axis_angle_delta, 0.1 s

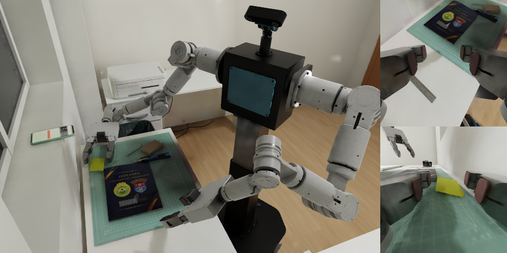R 561 -525 34, 69 72 -7, 72 -69 -3, 101. L 582 29 117, 9 -67 -74, -99 -11 -2, 102. Base. Head 0 46. Camera 1054 517 957, -62 -54 -56, -66 75 0

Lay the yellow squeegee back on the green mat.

right position: 0.0 0.0 -0.3; gripper: 10.1
left position: 0.0 0.0 0.0; rotation: -0.63 -0.74 -0.23 0.1
base: 0.0 0.0 0.0
